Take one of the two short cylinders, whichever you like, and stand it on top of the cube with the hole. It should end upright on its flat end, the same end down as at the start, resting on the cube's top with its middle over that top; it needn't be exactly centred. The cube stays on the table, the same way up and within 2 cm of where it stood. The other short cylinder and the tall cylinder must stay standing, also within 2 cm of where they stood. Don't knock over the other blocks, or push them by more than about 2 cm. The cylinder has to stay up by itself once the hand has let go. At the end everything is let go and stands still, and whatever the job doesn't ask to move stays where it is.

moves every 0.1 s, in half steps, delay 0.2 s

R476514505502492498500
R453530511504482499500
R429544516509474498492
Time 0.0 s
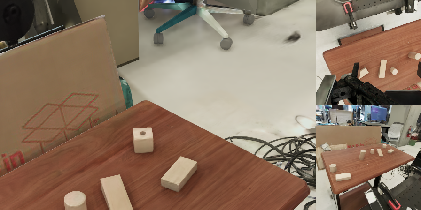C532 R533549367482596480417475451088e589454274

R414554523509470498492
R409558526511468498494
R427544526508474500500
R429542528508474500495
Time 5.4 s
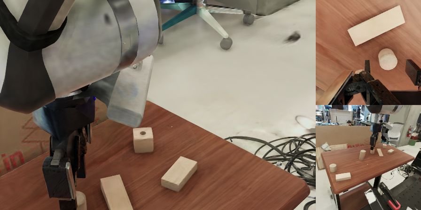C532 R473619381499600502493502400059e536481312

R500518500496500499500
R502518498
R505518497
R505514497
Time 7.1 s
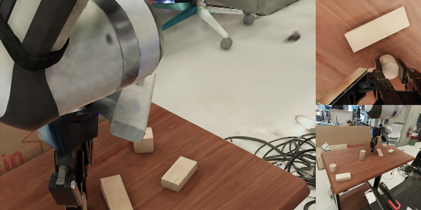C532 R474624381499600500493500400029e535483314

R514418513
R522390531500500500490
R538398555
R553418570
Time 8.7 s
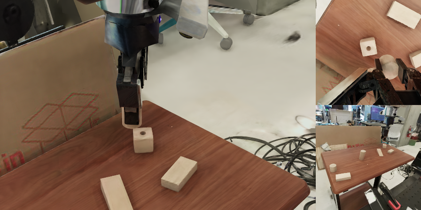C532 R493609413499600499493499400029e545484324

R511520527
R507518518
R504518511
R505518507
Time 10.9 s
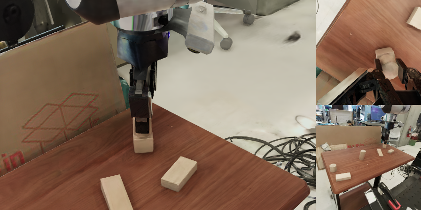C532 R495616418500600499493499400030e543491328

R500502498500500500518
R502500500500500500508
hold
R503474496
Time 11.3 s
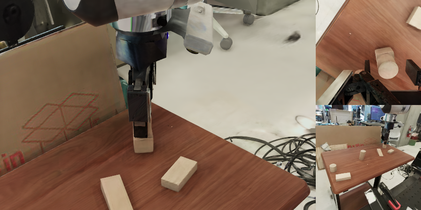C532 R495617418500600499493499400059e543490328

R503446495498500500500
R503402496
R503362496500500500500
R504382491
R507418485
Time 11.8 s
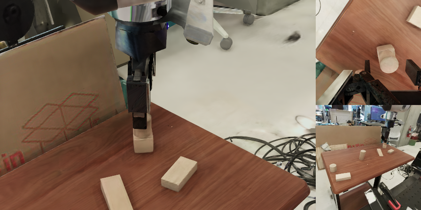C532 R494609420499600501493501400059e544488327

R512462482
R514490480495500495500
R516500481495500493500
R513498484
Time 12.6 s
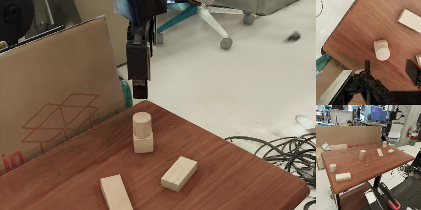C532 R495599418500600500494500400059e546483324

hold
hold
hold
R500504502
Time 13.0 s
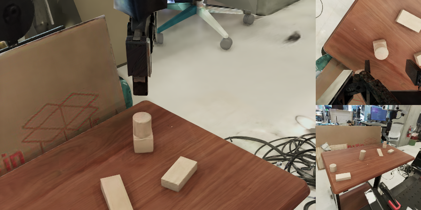C532 R495598418500600500493500400059e546482323

hold
hold
R498502502
R498502502
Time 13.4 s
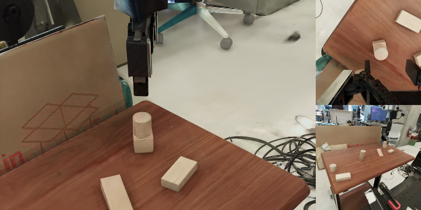C532 R495598418501600500493500400059e546482323

R498502502
hold
hold
hold
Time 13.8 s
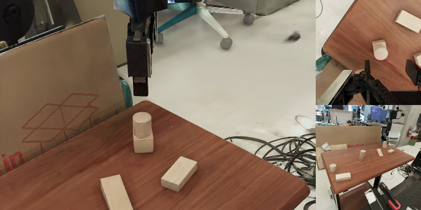C532 R495598418501600500493500400059e546482323

hold
hold
hold
hold
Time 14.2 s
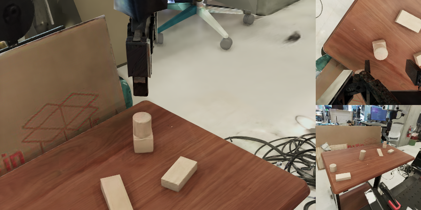C532 R495598418501600500493500400059e546482323

hold
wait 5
R499500504
R499500504
R499500504
done
